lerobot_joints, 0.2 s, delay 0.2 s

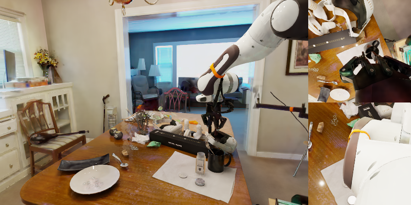R joints -32 5 -15 -126 1 132 -116, 366 -404 186, -2 -4 -100, -92 38 1, 32. Camera 225 542 535, 45 -87 -20, -89 -46 -1
{"j1.pos": -32.3, "j2.pos": 5.3, "j3.pos": -14.9, "j4.pos": -126.1, "j5.pos": 1.2, "j6.pos": 132.4, "j7.pos": -115.9, "grip.pos": 37}

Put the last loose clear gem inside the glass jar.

{"j1.pos": -33.7, "j2.pos": 11.1, "j3.pos": -14.4, "j4.pos": -125.0, "j5.pos": 3.5, "j6.pos": 137.7, "j7.pos": -130.5, "grip.pos": 36}
